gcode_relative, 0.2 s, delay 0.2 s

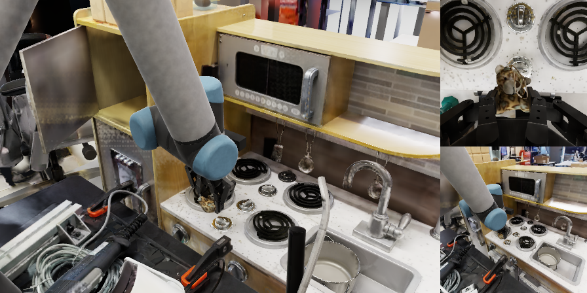R 519 65 81, 6 0 -100, 5 -100 0, 37. Camera -23 -475 656, 63 60 -49, 69 -73 0

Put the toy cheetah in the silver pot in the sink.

G91 G1 X20.9 Y-51.0 Z1.2 A0.1 B-1.0 C-0.3 S37.3
